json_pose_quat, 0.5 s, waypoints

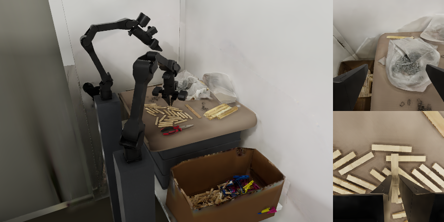R 303 -11 51, 14 15 -98, 73 -69 0, 7. L 354 307 284, 77 0 -64, -1 -100 -1, 86. Camera -164 -1051 632, 34 81 -48, 92 -39 1
{"right": {"position": [0.303, -0.011, 0.051], "rotation": [0.043, -0.914, -0.393, -0.095], "gripper": 0.007}, "left": {"position": [0.354, 0.307, 0.284], "rotation": [0.004, -0.905, 0.007, -0.426], "gripper": 0.086}}

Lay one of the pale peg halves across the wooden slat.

{"right": {"position": [0.419, 0.011, 0.035], "rotation": [0.026, -0.993, -0.032, -0.111], "gripper": 0.000}}
